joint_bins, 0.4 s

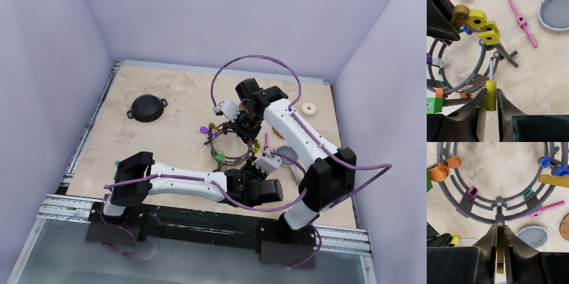R joints 31 97 88 -67 -8 -35, 282 -126 164, 11 24 -96, 92 -39 1, 8. L joints -84 118 94 -34 -56 -31, 186 -143 142, 85 -20 -49, -38 -87 -32, 13. Camera -118 -37 864, 47 3 -88, 10 -99 2

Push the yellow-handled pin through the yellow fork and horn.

129 128 128 128 128 129 0 127 128 127 129 127 128 0
